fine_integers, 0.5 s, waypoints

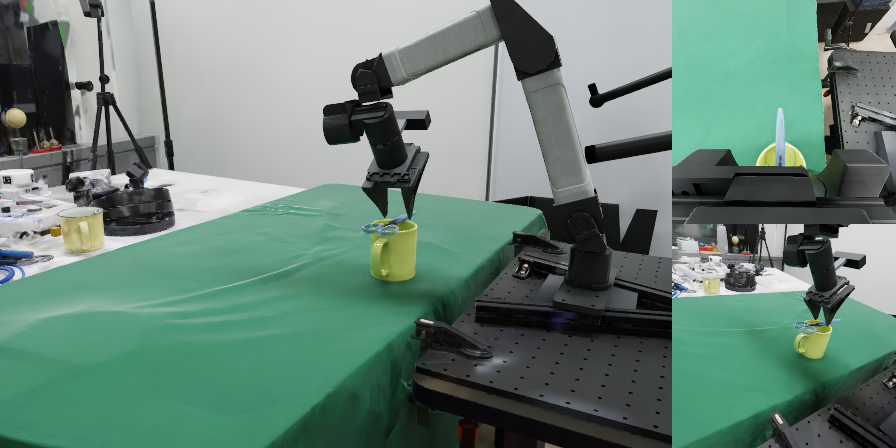R 333 -5 120, -5 -55 -84, -100 -1 6, 47. Camera -94 948 383, 49 -83 -26, -86 -50 0
33257,-534,12004,18929,-18512,5063,4652

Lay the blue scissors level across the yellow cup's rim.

34101,3751,18243,20625,-17375,6004,4621
